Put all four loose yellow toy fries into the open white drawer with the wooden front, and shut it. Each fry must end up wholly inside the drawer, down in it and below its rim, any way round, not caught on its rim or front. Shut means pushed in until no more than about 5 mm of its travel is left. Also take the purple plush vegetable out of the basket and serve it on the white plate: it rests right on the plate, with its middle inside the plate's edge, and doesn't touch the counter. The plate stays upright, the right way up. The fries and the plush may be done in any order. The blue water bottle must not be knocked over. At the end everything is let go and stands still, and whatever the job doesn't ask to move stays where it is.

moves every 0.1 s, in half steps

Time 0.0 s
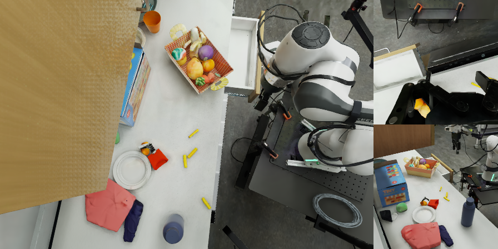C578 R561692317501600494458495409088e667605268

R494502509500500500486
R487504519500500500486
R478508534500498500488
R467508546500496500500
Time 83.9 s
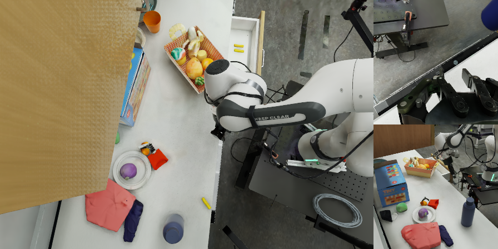C578 R534726285520587456437477426042e620605286

R462500411494514475500
R462502411493514473500
R462502411493514473500
R462504411493514473500
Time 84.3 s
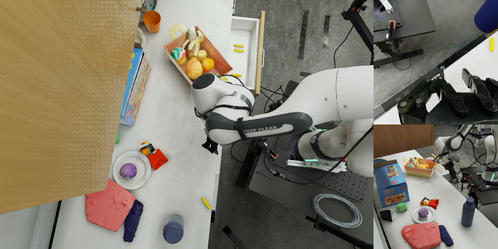C578 R528726272524584451432479430042e613608286

R461504412494514475500
R462504411495512474500
R462504411495512474500
R462504411495512474500
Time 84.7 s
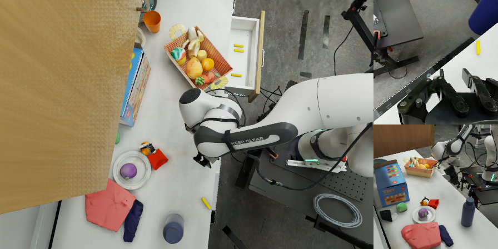C578 R522727260527581448428481434042e607611285

R462508411495512474500
R463510413495512474500
R465512412497510472500
R467514410497510472500
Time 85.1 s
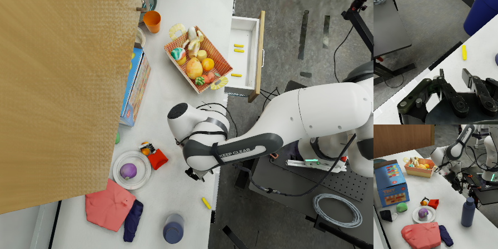C578 R515728245531577443423485438042e598616284

R474520410497510472500
R478522417498508474500
R488520437499506478500
R497522448500504480500
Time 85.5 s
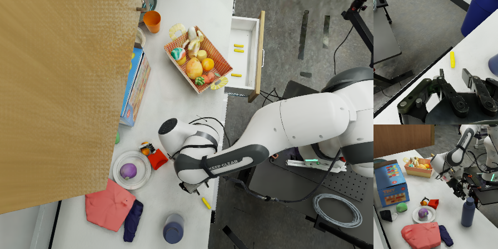C578 R511732233534573441420489441042e591621282

R502520459501504484500
R506518464501504484500
R508518467502504486500
R507516472503504488500
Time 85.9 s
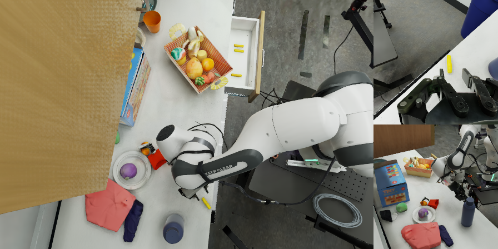C578 R511734228536571439420490441042e589623281

R508516477505504489500
R509516481506504491500
R508516484506506491500
R508518484506506491500
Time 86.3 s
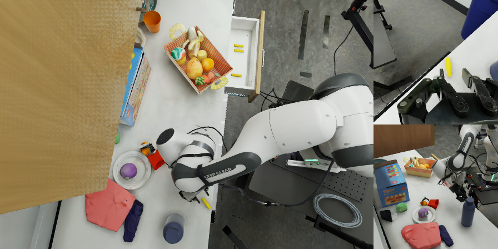C578 R512736226537570439420491441042e588624280

R509518486507504492500
R509516488507504492500
R508512491505504494500
R509508496505504494500
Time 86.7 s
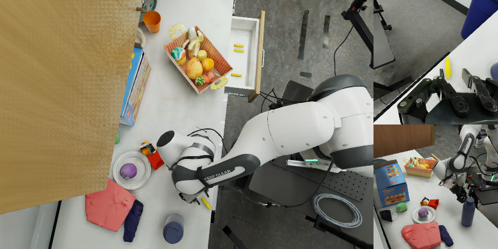C578 R512737224537570439420491441042e587624280

R508508497505504494500
R509508498505504494500
R509508498505504494500
R509506498505504494500
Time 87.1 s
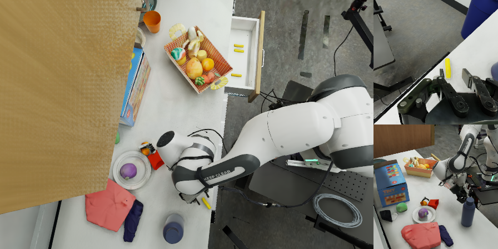C578 R512737224537570439419493442042e587624280

R507506500504502495500
R506504501
R504502505
R502500506
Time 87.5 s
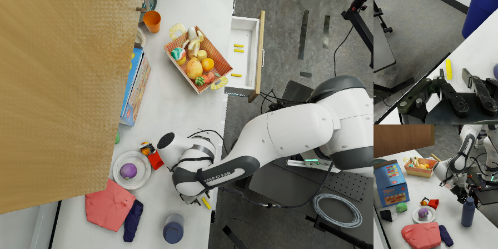C578 R513738224538570440418495443042e587625279

R502500506
R502498503
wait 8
R506506495
R512514489
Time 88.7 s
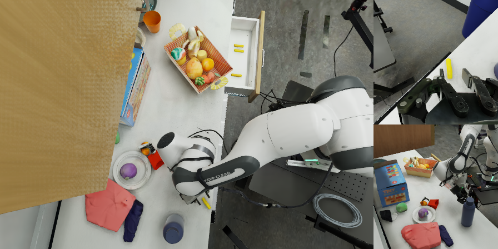C578 R513738224538570440418495443042e587625279

R516520481
R515524479
R509524478
R503524480
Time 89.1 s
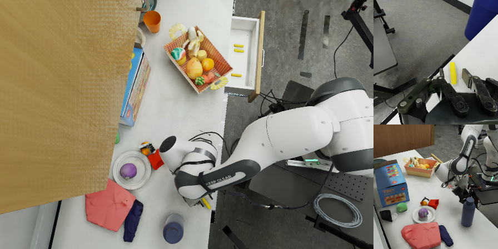C578 R516740222540570441419497442042e587625278

R499522481
R499522481
R497524480
R496522481498504504500
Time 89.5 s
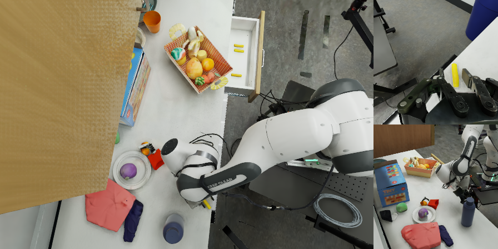C578 R518742221540570442419498441042e587625277

R493518483498504504500
R491512484498504504500
R488510487496504505500
R488508487496504505500
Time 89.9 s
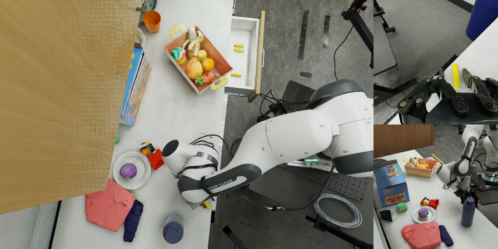C578 R518743220540571442419497441042e587625277

R489508488495504504500
R492508489
R495506494
R496504498
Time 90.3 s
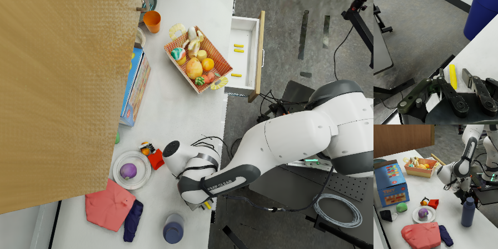C578 R517744218538571440418496442042e586625277

hold
hold
hold
hold
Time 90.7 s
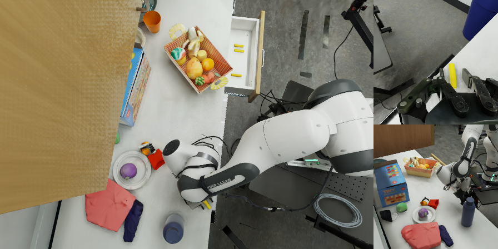C578 R517744219538570440418495443042e586625277

hold
hold
R500498500502500499460
R500498500502500499460
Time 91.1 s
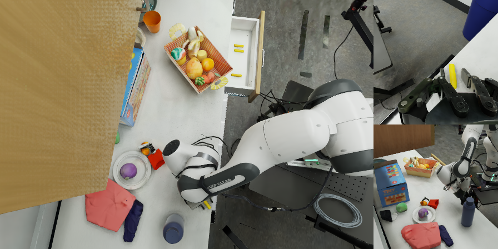C578 R517744219538570440418495443034e586625277

R500498500502500499461
R500498500502500499471
R500498500502500499481
R500498500502500499489
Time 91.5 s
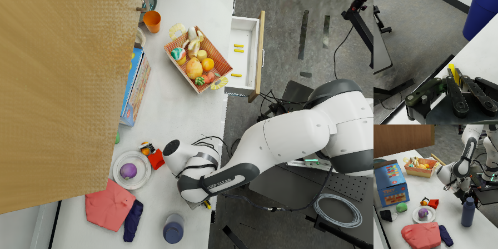C578 R517744219538570440418495443012e586625278

R500498500502500499489
R498486504502500499489
R496476508
R493460515
R495446524
R502434546503498500490
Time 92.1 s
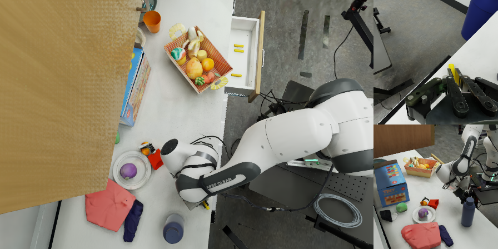C578 R515741219537570439418494443012e586625278

R509428566505496504490
R522436588506494508490
R535444598507490510490
R551460604508488511490
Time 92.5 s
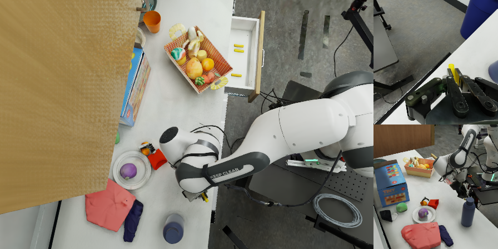C578 R514731229535572440419492443012e592620280

R561472607508486514490
R567480605508486514490
R570484605508486514490
R570488605509486516490
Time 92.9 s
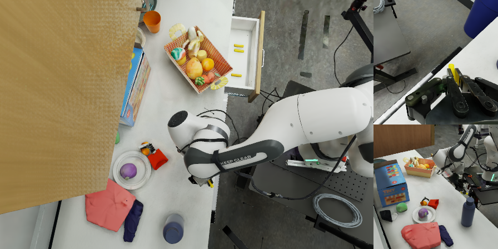C578 R519728242533576444422488439012e600614282

R569490604509486516490
R567492602510486517490
R565494601510486517490
R563496603511486519490
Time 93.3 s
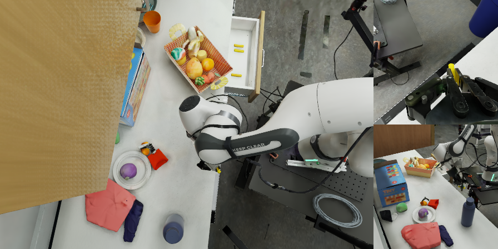C578 R526727256531579447426485435012e608610284

R560496602511486519490
R560498602511486519490
R560500602510484520490
R559500601510484520490
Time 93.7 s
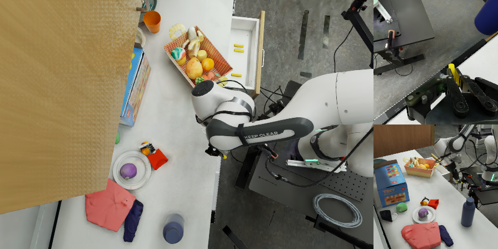C578 R532726270527583452431482430012e615607285

R559502601511484519490
R559502601511486519490
R558502599510486517490
R556502600510484517490
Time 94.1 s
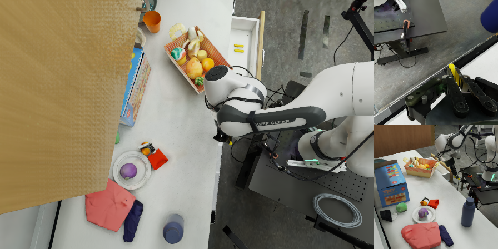C578 R539726284523587456436480426012e622605286

R556504600512484516490
R553504600513484518490
R555506599513484518490
R554506597512484516490
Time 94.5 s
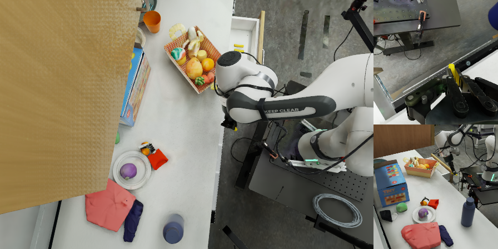C578 R544727298520590461441479422012e627603286

R554506597512484516490
R552506598512484516490
R551508599512484516490
R551510599512482516490
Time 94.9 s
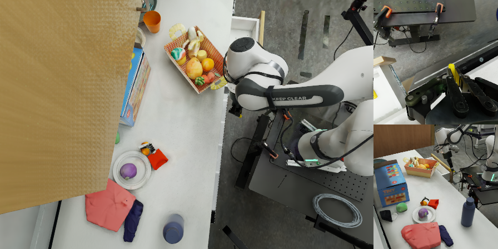C578 R549727310516592465446478419012e630603287

R549510598512482513490
R548512596512482513490
R545512596512482513490
R544514597512482513490
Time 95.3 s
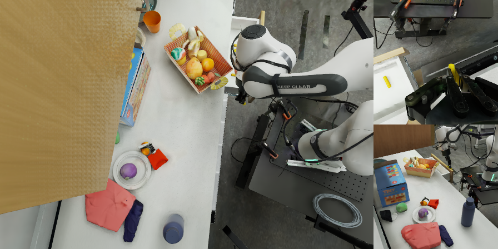C578 R555729325512595470453479414012e632603288

R542516598512482513490
R541520599514482512490
R539522598513482511490
R536528600513482511490
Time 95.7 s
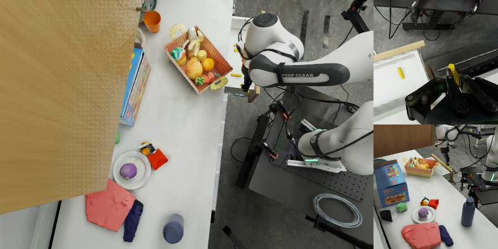C578 R560731339508597475459480411011e633603290

R533532600513482508490
R530538602513482508490
R527540604512482506490
R522542605514482505490
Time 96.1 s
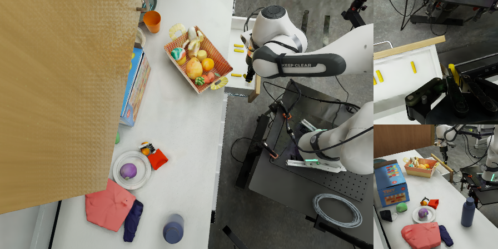C578 R564735352504598480464483408011e631604293

R518542609512482503490
R515544608512482503490
R513546609512482503490
R510550609511482502490
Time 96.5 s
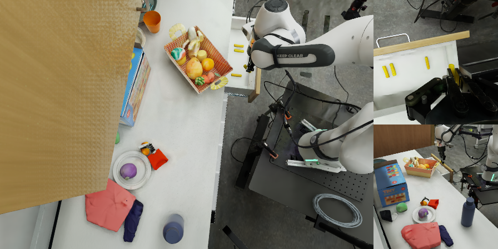C578 R566739364502599485469486406011e627605298

R508552608511482502490
R504554606511484502490
R500558604510484503490
R496560602510486503490
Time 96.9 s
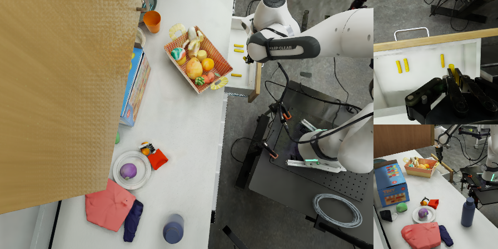C578 R568746379503600491476492403011e619610305

R496562602508486504490
R495566601510486503490
R493568599508486504490
R491574593508486504490
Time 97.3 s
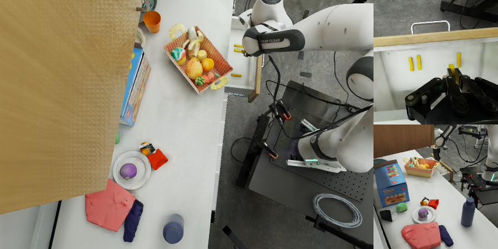C578 R568754392502600495480495402011e612616313

R489578590508486504490
R488586578508488504490
R489586565507490502490
R489572550505490504490
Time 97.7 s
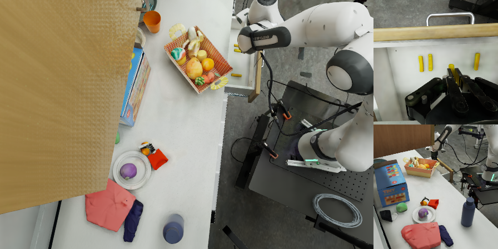C578 R568765401502600498483498401011e607623321

R490566534504492502490
R491556524502494503490
R491550519502494503490
R492544516501494504490
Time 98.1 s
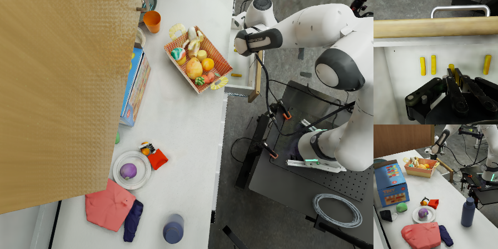C578 R568772403502600499484499401011e604629325

R493536515502494503490
R495532514502496503490
R495528514504496505490
R494526512502496506490
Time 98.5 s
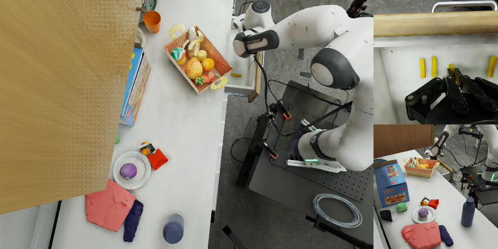C578 R567776404502600499484499401011e603631327

R495526511501496504490
R497526512501494504490
R497520512502494503490
R495514511502494503490
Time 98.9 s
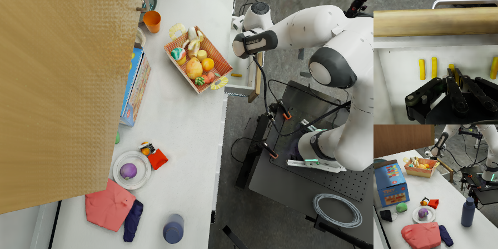C578 R567779404502600499485499401011e602632328

R495510511502496503490
R495508511502496503490
R497506510502496503490
R497508510502496503490
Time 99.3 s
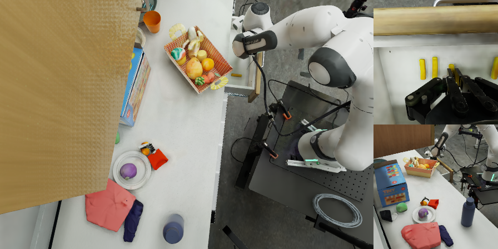C578 R567779404501600499485499401011e602633328

R498508507
R499506506
R500504503
hold
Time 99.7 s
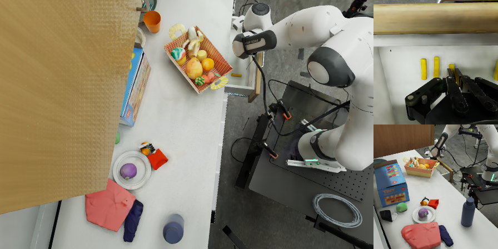C578 R567780405500600500486500401011e602634329

hold
hold
hold
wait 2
R500498500500500500523
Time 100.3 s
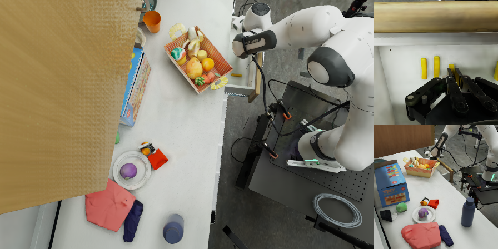C578 R567780405500600500487500401012e602634329

R500496500500500500523
R500486500500500500522
R502474499500500500513
R500456497
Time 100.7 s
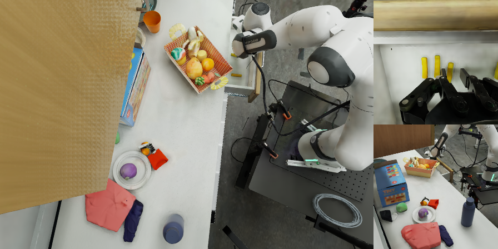C578 R567780406500600500487500401034e602634329

R504440495
R511418492
R521400485
R538392477
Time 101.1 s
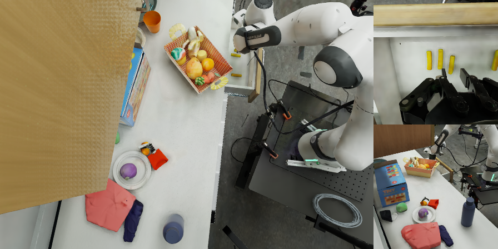C578 R565772408498600501486501401034e604630327

R552390469495498496500
R566396461496498498500
R577404456
R591416451496498498500
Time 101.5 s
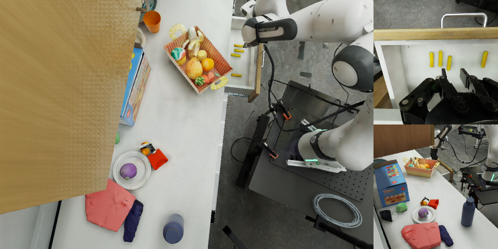C578 R571757407496600502485501401034e612621321

R599424449
R608442448497498500500
R613454447497496500500
R614476446497496502500
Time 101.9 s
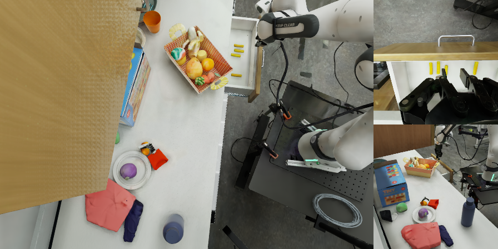C578 R584750404494600501486500401034e620614315

R612494450
R598522455501498504500
R584544458
R563566461502500506500
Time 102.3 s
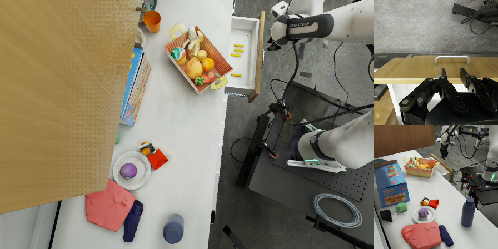C578 R597752400493600501486500401034e625611314

R547578466
R528590474501498504500
R520592483
R512576489
